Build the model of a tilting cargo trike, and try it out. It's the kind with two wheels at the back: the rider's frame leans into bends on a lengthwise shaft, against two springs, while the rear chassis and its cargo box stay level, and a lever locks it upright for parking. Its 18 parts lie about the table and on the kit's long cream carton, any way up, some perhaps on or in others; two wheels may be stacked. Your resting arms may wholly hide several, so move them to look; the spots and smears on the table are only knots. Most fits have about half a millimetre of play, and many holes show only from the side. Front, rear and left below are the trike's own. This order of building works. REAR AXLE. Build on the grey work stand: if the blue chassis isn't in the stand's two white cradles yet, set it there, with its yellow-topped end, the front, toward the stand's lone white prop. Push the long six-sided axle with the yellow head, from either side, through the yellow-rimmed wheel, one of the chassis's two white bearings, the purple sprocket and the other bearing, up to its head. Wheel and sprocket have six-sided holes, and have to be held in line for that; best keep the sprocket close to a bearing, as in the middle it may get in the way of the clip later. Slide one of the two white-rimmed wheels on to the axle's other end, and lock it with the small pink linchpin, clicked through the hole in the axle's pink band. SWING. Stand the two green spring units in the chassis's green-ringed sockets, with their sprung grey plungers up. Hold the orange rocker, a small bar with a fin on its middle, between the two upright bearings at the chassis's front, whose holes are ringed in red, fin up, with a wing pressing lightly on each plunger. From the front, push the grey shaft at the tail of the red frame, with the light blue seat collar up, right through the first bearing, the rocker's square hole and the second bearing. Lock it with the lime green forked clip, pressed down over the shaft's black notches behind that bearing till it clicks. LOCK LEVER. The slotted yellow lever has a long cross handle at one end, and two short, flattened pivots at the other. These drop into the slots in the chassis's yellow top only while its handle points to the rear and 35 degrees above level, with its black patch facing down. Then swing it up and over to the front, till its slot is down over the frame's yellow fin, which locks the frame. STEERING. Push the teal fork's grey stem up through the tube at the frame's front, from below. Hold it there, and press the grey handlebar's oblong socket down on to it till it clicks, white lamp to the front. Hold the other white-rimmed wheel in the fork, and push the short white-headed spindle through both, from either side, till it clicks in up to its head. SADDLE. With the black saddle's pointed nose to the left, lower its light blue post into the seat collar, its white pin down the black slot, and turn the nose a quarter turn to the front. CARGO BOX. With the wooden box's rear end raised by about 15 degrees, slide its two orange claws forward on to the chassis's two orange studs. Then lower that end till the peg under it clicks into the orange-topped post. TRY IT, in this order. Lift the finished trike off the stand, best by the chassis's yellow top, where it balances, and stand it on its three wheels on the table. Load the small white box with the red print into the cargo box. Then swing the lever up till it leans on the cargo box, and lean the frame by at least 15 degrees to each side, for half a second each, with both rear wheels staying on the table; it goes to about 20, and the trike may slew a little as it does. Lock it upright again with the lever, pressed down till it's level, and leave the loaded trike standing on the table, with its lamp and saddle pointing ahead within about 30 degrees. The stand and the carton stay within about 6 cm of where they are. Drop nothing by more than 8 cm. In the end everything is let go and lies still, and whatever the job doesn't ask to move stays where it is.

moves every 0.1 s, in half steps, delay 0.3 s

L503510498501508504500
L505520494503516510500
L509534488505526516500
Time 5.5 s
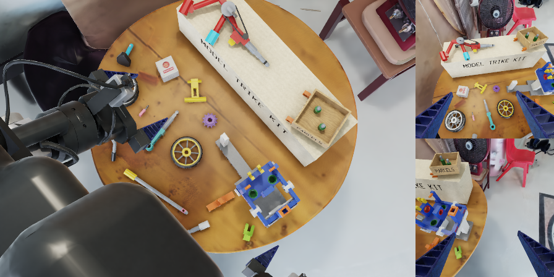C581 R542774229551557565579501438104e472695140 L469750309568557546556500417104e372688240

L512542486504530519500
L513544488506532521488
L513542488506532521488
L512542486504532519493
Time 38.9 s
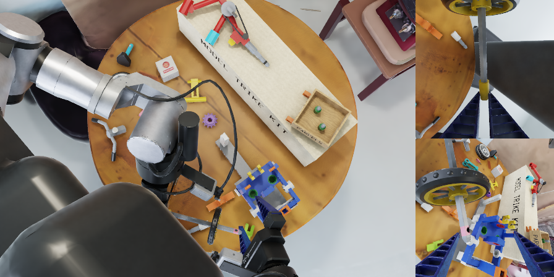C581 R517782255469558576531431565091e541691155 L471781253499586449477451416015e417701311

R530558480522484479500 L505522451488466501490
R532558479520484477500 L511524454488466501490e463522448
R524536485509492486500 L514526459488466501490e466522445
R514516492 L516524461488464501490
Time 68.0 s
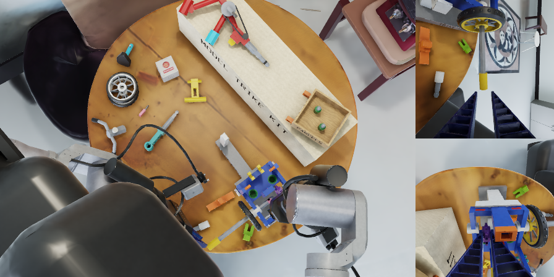C581 R537792263494600508420500441014e536704192 L494794238567565465539429442025e395711278

R498514497
R498514497
R498510497
R498506497
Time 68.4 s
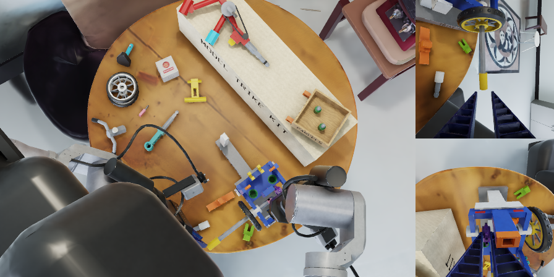C581 R537794263494600508420500441014e535704193 L494794238567565465539429442025e395711278

hold
hold
hold
hold
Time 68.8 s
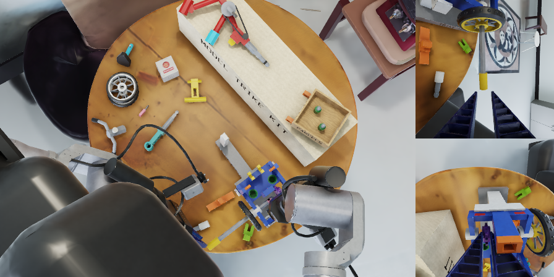C581 R537795263494600508420500440014e535704193 L494794238567565465539429442025e396711278

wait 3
L506510495
L514518492
L516516491
L512512493499500498500
L510510493
L508510494
L508506494
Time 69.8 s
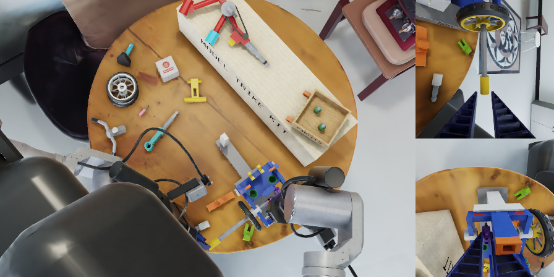C581 R537795263494600508420500440014e535705193 L497798236567565465539428442025e398712277

L509506496
L509506496
L508506497
L505502496502500499475
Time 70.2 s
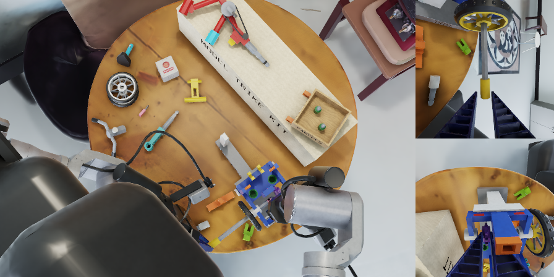C581 R537795263494600508420500440014e535705193 L498799236567565465539428442025e401713277

L503500498502500499475
L500500500500500500486
L500498500500500500486
L500498500500500500486
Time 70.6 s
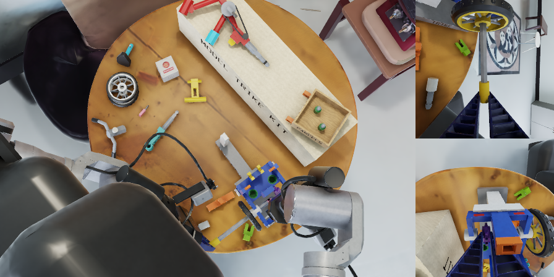C581 R537796263494600508420500440014e535705193 L499800235568565466539429442015e402714277

hold
hold
hold
hold
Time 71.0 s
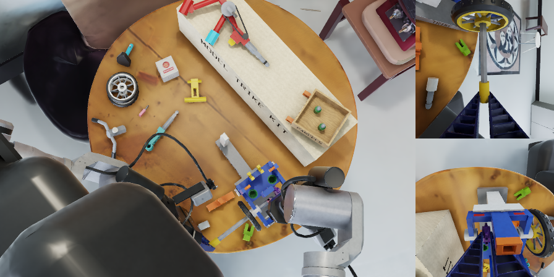C581 R537796263494600508420500440014e535705193 L499800235568565466539429442015e402714276

L501492502496500505490
L502486503496502511490
L502490506498502507490
L504496505
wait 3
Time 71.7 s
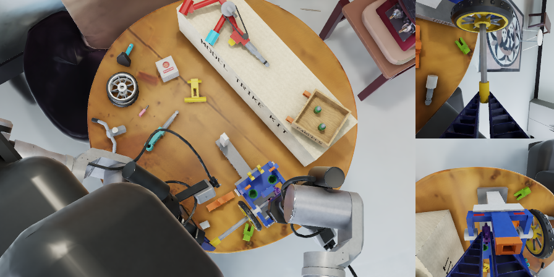C581 R537796263494600508420500440014e535705193 L499798235564567463542429443015e402714277

hold
L504500505502500503490
L508500507
L513498508
L514500509
L516500511
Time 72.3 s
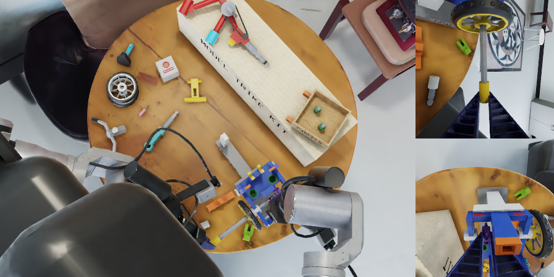C581 R537796263494600508420500440014e535705193 L499799236563569464543430442015e402714277

L513500510
L513500510
L516500511
L516500511
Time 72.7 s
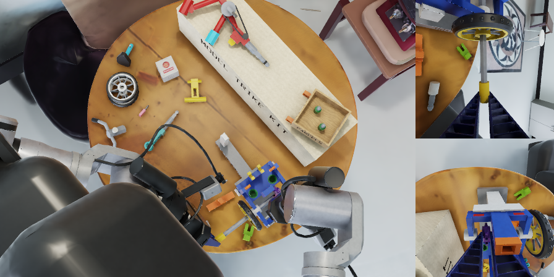C581 R537796263494600508420500440014e535705193 L502798238563569464543430443015e405714278

L514500509
L514502509
L512500509
L509500506
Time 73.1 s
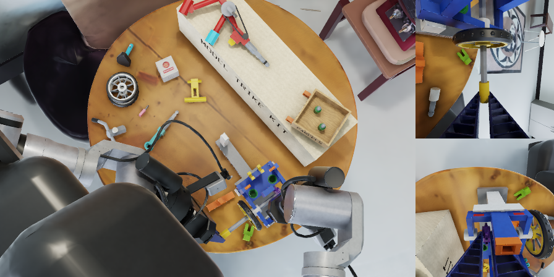C581 R537796263494600508420500440014e535705193 L505798240563569464543430443015e407715279

L509500506
L510500507
L510500507
L506500505
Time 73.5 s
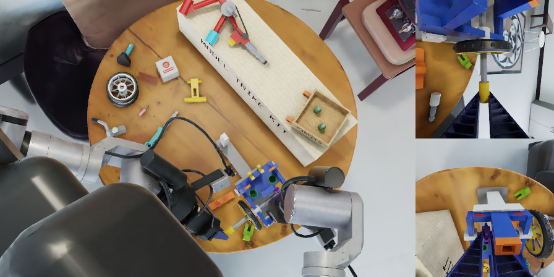C581 R537796263494600508420500440014e535705193 L507798241563569464543430443015e409715280

hold
hold
hold
hold
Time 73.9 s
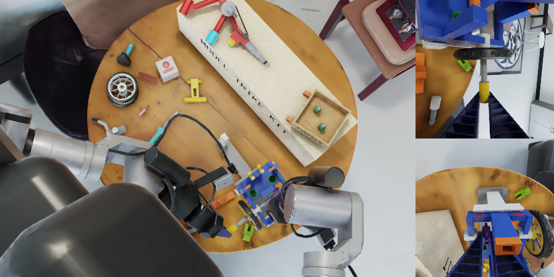C581 R537796263494600508420500440014e535705193 L508798242563569464543430443015e410715281

hold
R500500500500500500514
R500500500500500500505
hold
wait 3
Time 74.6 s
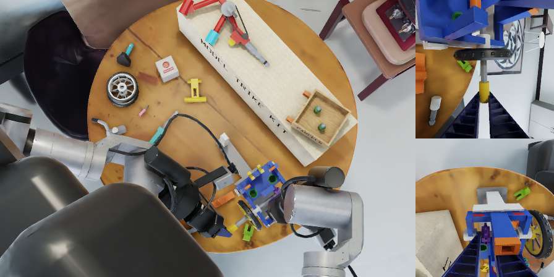C581 R537796263494600507420500440019e535705193 L508798243563569464543430443015e410715281

hold
R502486499
R503472498
R505448496
R504432495
R503454498
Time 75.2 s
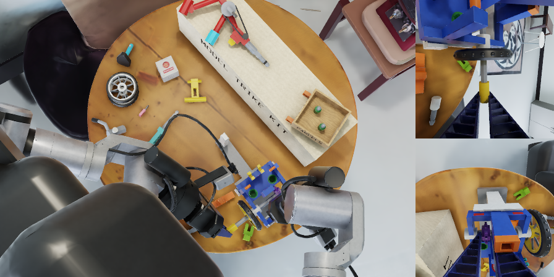C581 R537794262494600507420500440019e535704192 L508798243563569464543430443015e410715281

R498484501
hold
hold
hold
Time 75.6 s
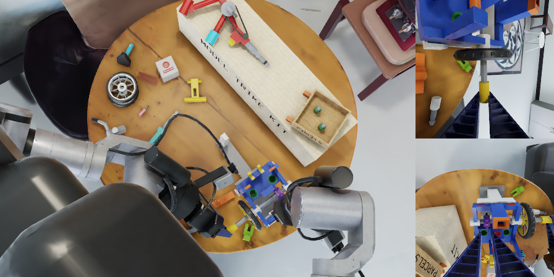C581 R538784262494600508420500440019e538703189 L508798243563569464543430443015e410715281

L501502502509500506490
L502502503518500511490
L505500506521500514490
L509500508521500514490
L508498507512498509490
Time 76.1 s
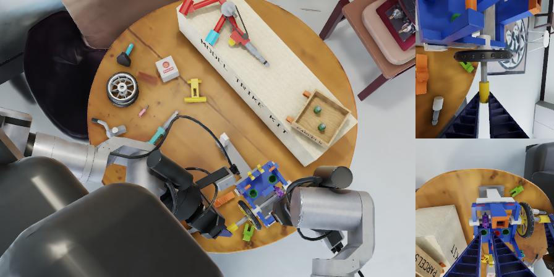C581 R538784262494600508420500440019e538703189 L509799243561572468545435439015e410715278

L504498505510498507490
L506500508516500511490e524504502
L506500505513500510490e528502514
L506500508516502511490
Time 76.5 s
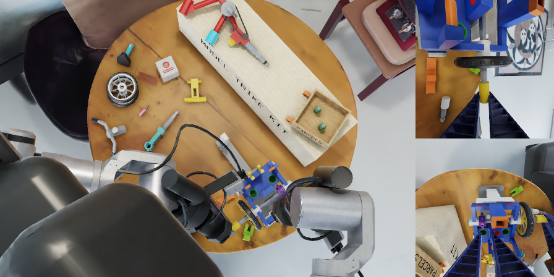C581 R538784262494600508420500440019e538703189 L510799244554582478551448431015e414717271

L505500506517502512490
L506500505514500509490
L504500502508500504490e518500514
Le508500521
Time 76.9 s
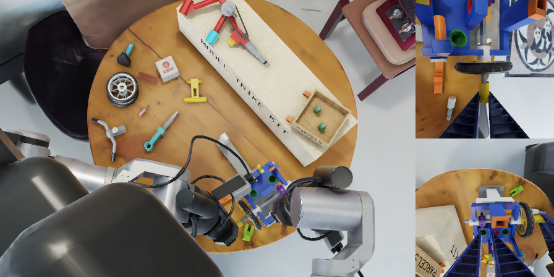C581 R538784262494600508420500440019e538703189 L511799246546588487555461426015e418717270

hold
hold
hold
hold
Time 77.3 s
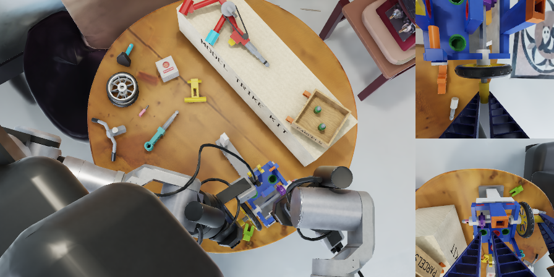C581 R538784262494600508420500440019e538703189 L512799246545589491556464425015e421718271

hold
L498500501500500500514
L500500500500500500510
L500500500500500500507
hold
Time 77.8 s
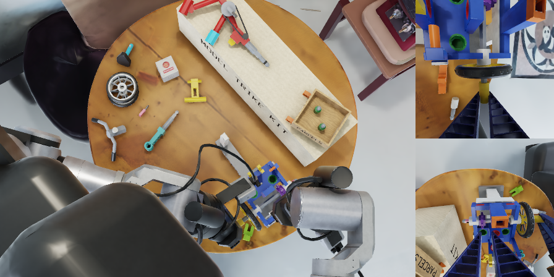C581 R538784262494600508420500440019e538703189 L512799246545589491555464425016e421718271

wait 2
L496490501
L491480502
L482464503
L476454505e476494535
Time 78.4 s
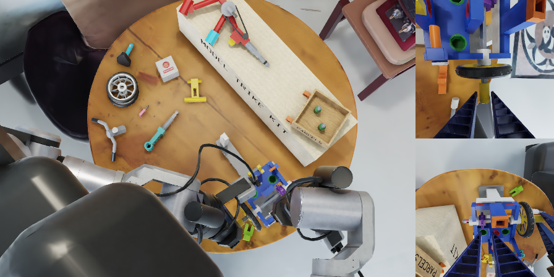C581 R538784262494600508420500440019e538703189 L512799246545589491555464425024e421717271

L487470502e488496531
L498488501
hold
hold
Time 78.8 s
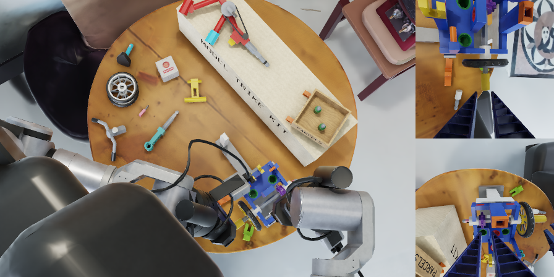C581 R538784262494600508420500440019e538703189 L508792247545589491556464425024e417717275

hold
R504476495 L483504520502494503500
R507452490 L466508541505488506500
R525456474 L454512555505486506540
R535470456 L455512557505486506540
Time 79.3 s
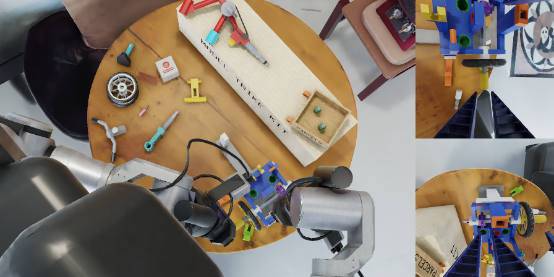C581 R538783261494600507420499440019e539702188 L507791248544589492557465425024e416717276

R541480444 L456512558505486506540
R539482446 L455510557505488506535
R542486443 L453510558505488506522
R542488443 L454510555502488506509
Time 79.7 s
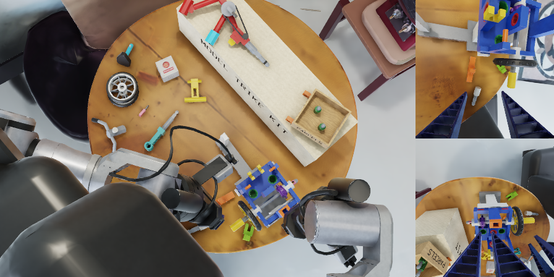C581 R544775253494600508420499440019e542699181 L498794260540591499565471430069e409715279

R524494469 L454512555502490506500
R507498492 L455510557504490505500
L455510557504488505500
L455510557504488505500
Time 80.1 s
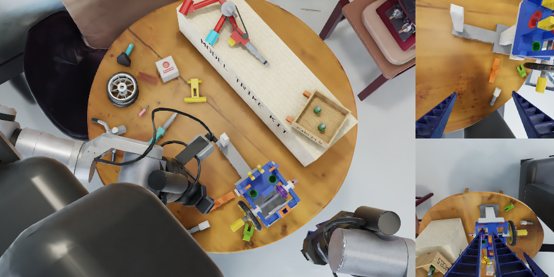C581 R551773243494600507420499440019e544696173 L489796270536593504571475434091e403713282

L455510557504490505500
L455510557504490505500
L455512557504490505500
L455512557504490505500e476488501
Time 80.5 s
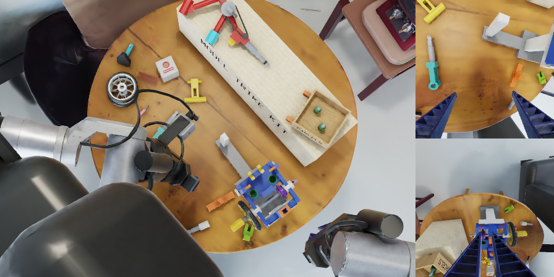C581 R551773243494600507420500440019e544696172 L479798283532594509577480440092e397710285

L452512556505488506500e476488498
L451512557505488506500
L451514557504490505500
L452514559504490505500
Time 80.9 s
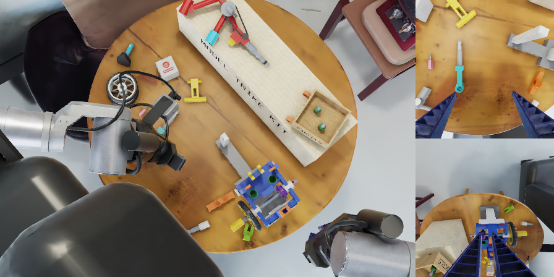C581 R551773243494600508420500440019e544696172 L470800294528595514582484445092e392706288

L451512557505488506500
L451512557505488506500
L451512557505488506500
L452512559505488506500
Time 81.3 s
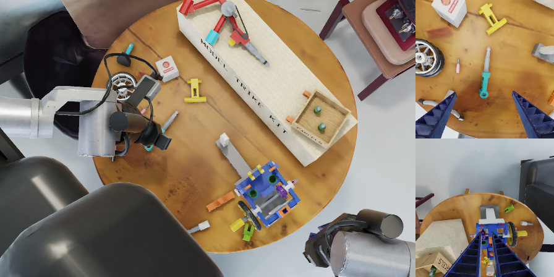C581 R551773243494600508420500440019e544696172 L461803306523595519586489451092e388703290

L452512556505488506500
L454512552505488506500e495498496
L468508534504492505500e497500492
L478510524502492503500
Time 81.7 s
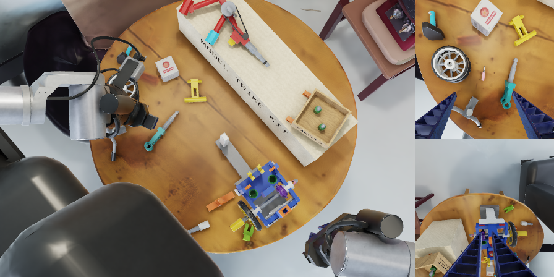C581 R551773243494600508420500440019e544696172 L451805317518596524590494458092e386701292

L482514523502492503500
L484514525502494503500
L487510520501496502500
L489508516
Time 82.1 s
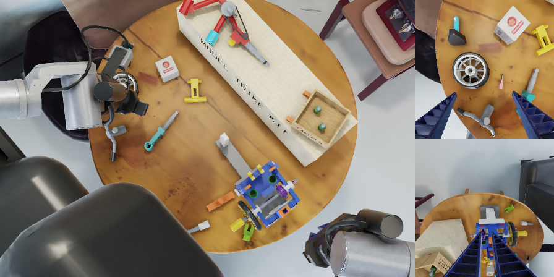C581 R551773243494600508420500440019e544696172 L446807323514595526592497462092e386701292

L491508514501496502500
L492506513
L494506509
L494504509501496502500
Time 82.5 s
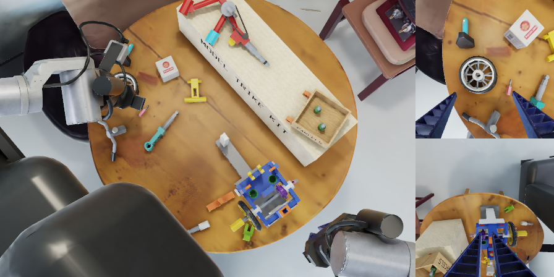C581 R551773243494600508420500440019e544696172 L443809327511595528594499465092e387701292

L494504509
L496504508
L496504505
hold
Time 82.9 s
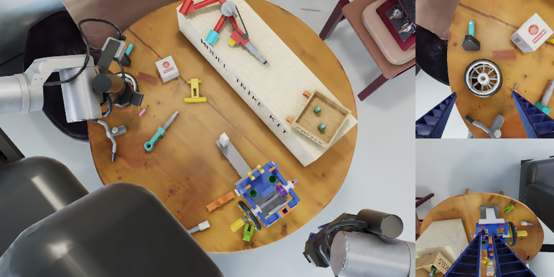C581 R551773243494600508420500440019e544696172 L442810328510595528594500466092e387702292

hold
hold
hold
hold
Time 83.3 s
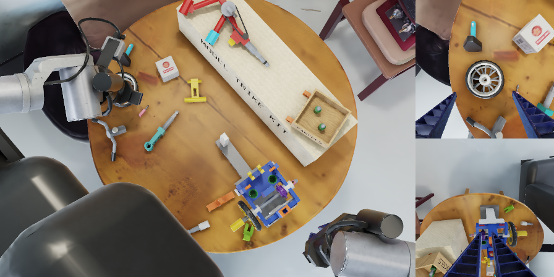C581 R551773243494600508420500440019e544696172 L441810329510595529594500467092e388702293

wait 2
L502516503
L505528506
L502530506498502501500
L501526504
L501522504
L500514500
L500510500
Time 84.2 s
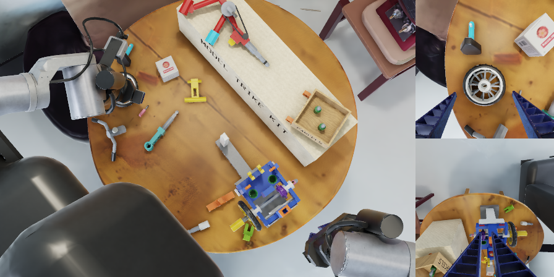C581 R551773243494600508420500440019e544696172 L442816331510595528594500466092e391704293

L502512499
L502512499
L500512500
L500510500
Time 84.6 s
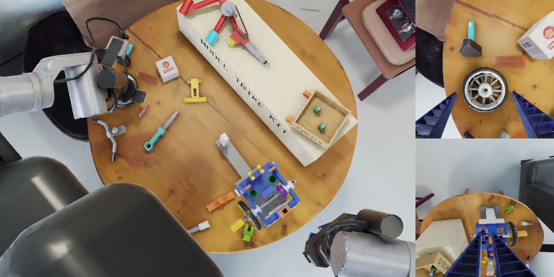C581 R551773243494600508420500440019e544696172 L442818332510595528594500466092e393705293

L502510499
L500506497499502498460
L500502497499502498460
L496500498500500500460
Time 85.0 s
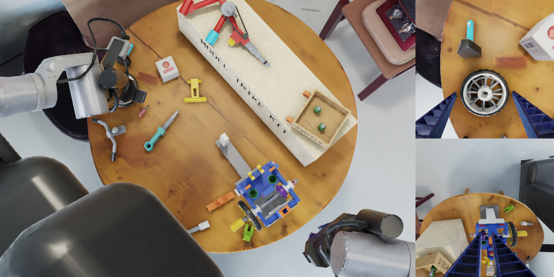C581 R551773243494600508420500440019e544696172 L443820332510595528594500466092e395706293

L496502498500500500460
L497502500500500500460
hold
hold
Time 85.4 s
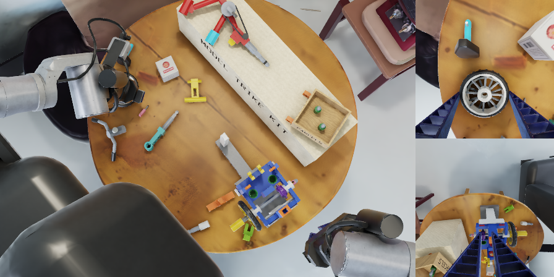C581 R551773243494600508420500440019e544696172 L443820332511595528594499466079e394705293

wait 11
R491496504500506507500 L501476494501502502490
R483492510502512513500 L504450492503506500490
R476486515504518522500 L527444482508520494490
R469484518503522528500 L540450470512530493490
R470482520503524528506 L546460458512534493490
R470482520503524528506 L543464460514534492490
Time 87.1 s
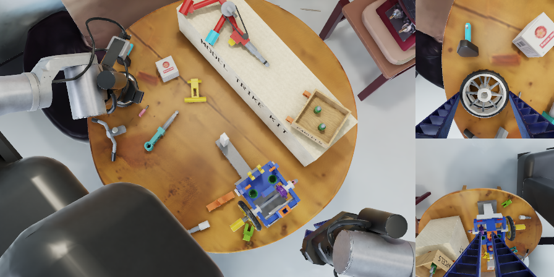C581 R548772245487599510417495444019e544697172 L444814331512595529592500462079e391704293

R470482520503524530500 L543468460513532490490
R470484520503522530500 L541470459511532492490
R472484519503522528500 L544470462514534492490
R469484518503524528500 L543470460514534492490
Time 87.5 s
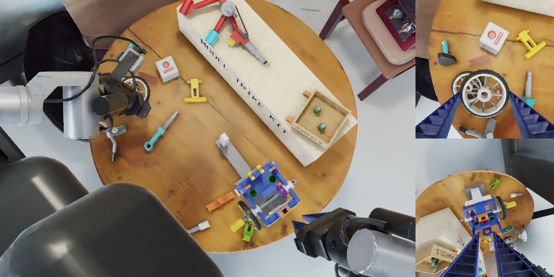C581 R539767250466593517412475460024e542699174 L454805323527590535579500439079e385701290

R468482521503524530500 L541470459512532493490
R468482521503524530500 L543470460512532493490e490500483
R468482521504524529500 L544470462514534492490e491500484
R468484521504524529500 L544468462514532492490
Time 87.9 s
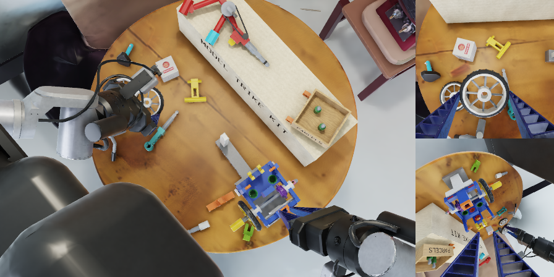C581 R532763255451583526414457473024e539701174 L463799316540584536562504422079e383701288

R468484521503524530500 L544468459514532492490
R467484522503522530500 L543470460514534492490
R460496530504520525500 L540470460512534493490
R452508536502520523500 L541468461514534492490
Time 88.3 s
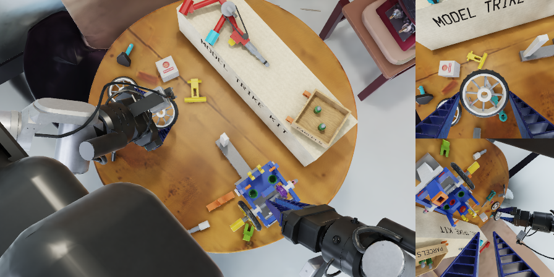C581 R525760259440572537420442484024e535704174 L471793310551579534544510411079e381700286

R470508520501510514500 L547466462513534490490
R492504503 L544470462512532493490
L545468463514532492490
L544468459514534492490
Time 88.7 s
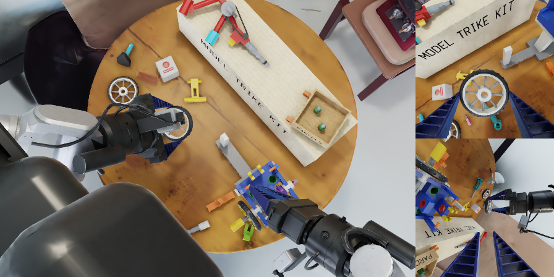C581 R517759265434559547430429492024e529708174 L480787302563573527522517404079e381700288

L542468463514534492490
L544466462514534492490
L544468462514534492490e516500521
L544468462514534489490e518500521
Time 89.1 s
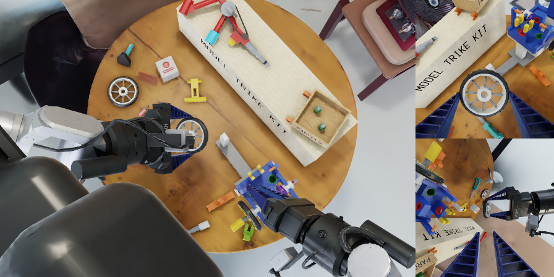C581 R516759266434559547431428492024e528708175 L490780293573566516497528404079e384699292

L542468463513532490490
L542468463515534494490
L528478477509520496490
L523482480506516495490
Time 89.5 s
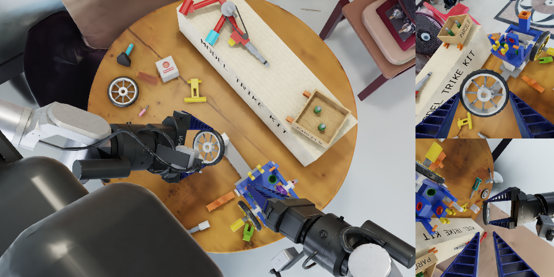C581 R517759265434559547431428492024e528708175 L499774286580560504476538411079e387699297

L524482475508520494490
L528480477508520494490
L515488486504512499490
L512490489504510499490
